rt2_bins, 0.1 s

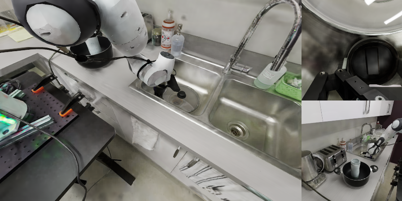R 534 -272 11, -7 8 -99, -73 -69 0, 76. Camera 98 -519 661, 51 34 -79, 55 -84 -1

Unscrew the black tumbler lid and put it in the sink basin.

0 128 128 128 128 128 128 137
